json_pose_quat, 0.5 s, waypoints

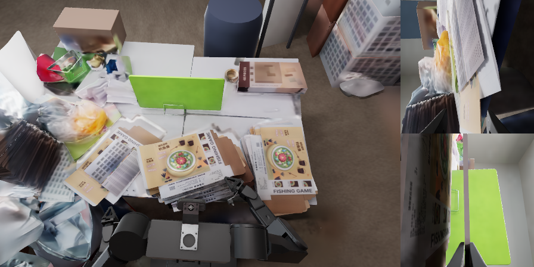R 370 -166 138, 58 82 0, 0 0 100, 4. L 185 463 52, 94 24 -24, -23 -6 -97, 32. Camera -101 -35 1410, 51 2 -86, 5 -100 1
{"right": {"position": [0.370, -0.166, 0.138], "rotation": [0.215, 0.213, 0.674, 0.674], "gripper": 0.004}, "left": {"position": [0.185, 0.463, 0.052], "rotation": [0.487, -0.622, 0.481, -0.380], "gripper": 0.032}}

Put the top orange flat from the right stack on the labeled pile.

{"right": {"position": [0.365, -0.170, 0.118], "rotation": [0.216, 0.223, 0.688, 0.656], "gripper": 0.000}, "left": {"position": [0.185, 0.464, 0.051], "rotation": [0.489, -0.622, 0.479, -0.379], "gripper": 0.034}}
